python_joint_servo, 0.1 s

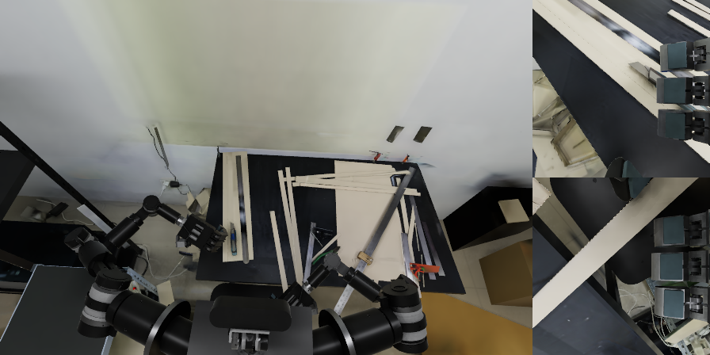R joints 117 -53 -137 -89 113 82 -117, 111 -126 2, 45 14 -88, 21 -98 -5, 31, tips -111 -66 130, -102 -104 130, -78 -121 129, -55 -140 121. L joints -112 -27 -58 87 -130 -82 -57, 359 258 86, 49 7 -87, 16 -99 2, 43, tips -110 65 132, -108 113 133, -85 132 132, -62 152 125. Camera -87 -24 1340, 54 1 -84, 5 -100 2
right.servo_j([2.048, -0.930, -2.399, -1.552, 1.975, 1.424, -2.040])
right.gripper.move(0.031)
right.move_thumb(-0.111, -0.066, 0.130)
right.move_index(-0.102, -0.104, 0.130)
right.move_middle(-0.078, -0.121, 0.129)
right.move_ring(-0.055, -0.140, 0.121)
left.servo_j([-1.957, -0.478, -1.013, 1.519, -2.263, -1.431, -0.997])
left.gripper.move(0.043)
left.move_thumb(-0.110, 0.065, 0.132)
left.move_index(-0.108, 0.113, 0.133)
left.move_middle(-0.085, 0.132, 0.132)
left.move_ring(-0.062, 0.152, 0.125)

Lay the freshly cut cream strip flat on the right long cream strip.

right.servo_j([2.050, -0.928, -2.398, -1.556, 1.976, 1.426, -2.036])
right.gripper.move(0.037)
right.move_thumb(-0.111, -0.065, 0.131)
right.move_index(-0.106, -0.109, 0.132)
right.move_middle(-0.083, -0.128, 0.131)
right.move_ring(-0.059, -0.146, 0.124)
left.gripper.move(0.042)
left.move_thumb(-0.110, 0.065, 0.131)
left.move_middle(-0.085, 0.133, 0.132)
left.move_ring(-0.063, 0.152, 0.125)
